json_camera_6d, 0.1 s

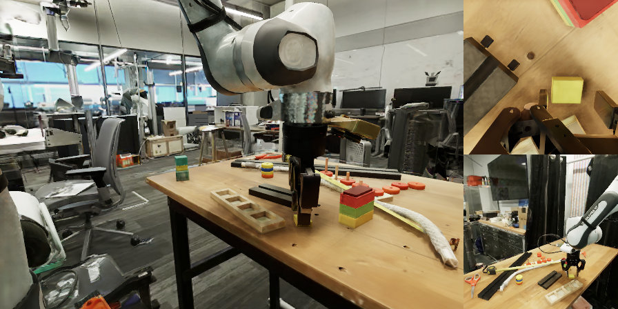R 128 109 472, 3 98 20, -6 20 -98, 51. Camera 227, -3 -98 -20
{"arm": {"position": [0.128, 0.109, 0.472], "rotation": [0.998, -0.014, -0.060, -0.056, 0.201, -0.978], "gripper": 0.051}}

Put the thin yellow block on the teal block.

{"arm": {"position": [0.133, 0.115, 0.476], "rotation": [0.998, -0.019, -0.061, -0.056, 0.203, -0.978], "gripper": 0.050}}
